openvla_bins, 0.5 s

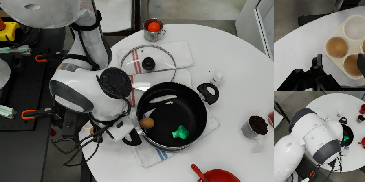R -134 128 699, -29 43 85, 3 -89 46, 55. Camera 765, -2 -46 -89

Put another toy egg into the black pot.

119 137 149 128 130 130 157
